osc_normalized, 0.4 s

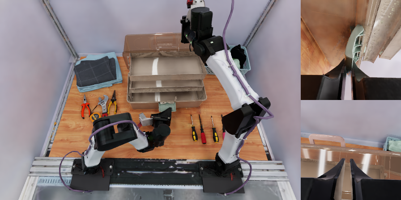R 519 -120 373, 95 14 -29, 15 -99 1, 10. L 274 -64 89, 98 -12 -14, 14 0 99, 8. Camera -114 12 854, 50 2 -86, 2 -100 -2

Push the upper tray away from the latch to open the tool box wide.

[-0.476, -0.214, -0.124, -0.023, 0.171, -0.040, 0.64, 0.000, 0.000, 0.000, 0.000, 0.000, 0.000, 1.00]
